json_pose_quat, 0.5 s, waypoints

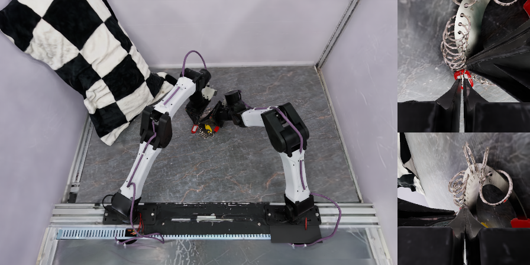R 412 27 15, 36 74 -57, -25 -51 -82, 0. L 403 57 27, -5 -13 -99, -55 -82 14, 2. Camera -167 14 956, 48 3 -88, 1 -100 -3
{"right": {"position": [0.412, 0.027, 0.015], "rotation": [0.453, -0.863, 0.200, -0.102], "gripper": 0.000}, "left": {"position": [0.403, 0.057, 0.027], "rotation": [0.072, 0.955, -0.289, -0.006], "gripper": 0.002}}

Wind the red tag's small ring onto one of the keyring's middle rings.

{"right": {"position": [0.405, 0.023, 0.002], "rotation": [0.443, -0.868, 0.205, -0.093]}, "left": {"position": [0.398, 0.049, 0.031], "rotation": [0.094, 0.952, -0.291, -0.009], "gripper": 0.000}}
